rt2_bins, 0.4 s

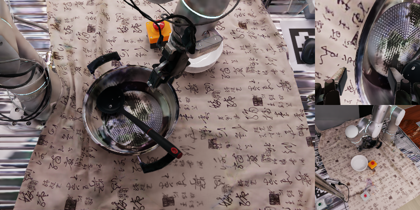R 374 9 79, -27 -18 -95, -78 -54 33, 61. Camera 361 -347 832, 0 36 -93, 100 0 0

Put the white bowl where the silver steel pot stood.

0 134 133 155 128 129 128 93
